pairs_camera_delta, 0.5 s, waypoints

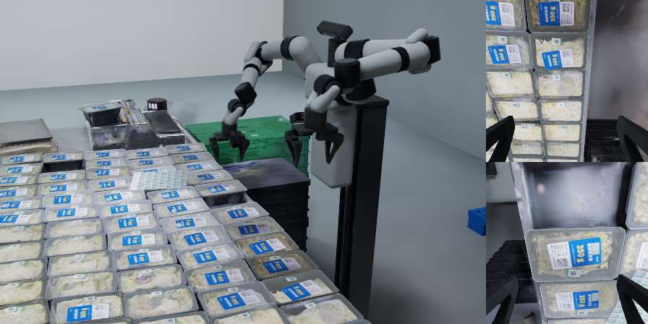R -51 -15 2036, -1 94 34, -95 10 -30, 89. L 177 -4 1411, -3 94 33, 94 -9 33, 89. Camera 878, 0 -94 -34

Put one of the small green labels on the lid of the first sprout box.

R: position x=-164 y=+9 z=-66 rotation rx=-18.5 ry=+10.2 rz=+20.8 | L: position x=+0 y=+0 z=+0 rotation rx=+0.1 ry=+0.1 rz=+0.0
